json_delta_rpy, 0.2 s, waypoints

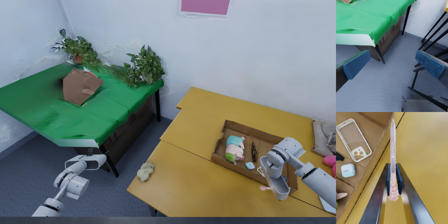R 334 -525 108, 0 -40 -92, -100 -2 1, 9. L 524 419 119, 75 2 -66, 3 -100 0, 94. Base. Camera 60 0 896, 73 0 -69, 0 -100 0

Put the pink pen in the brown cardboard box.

{"right": {"position": {"x": 40.2, "y": -21.8, "z": 18.9}, "rotation": {"roll": 0.3, "pitch": -0.3, "yaw": 12.9}, "grip": 0.00}, "left": {"position": {"x": 0.2, "y": -0.2, "z": 0.1}, "rotation": {"roll": 0.0, "pitch": -0.1, "yaw": -0.1}}}
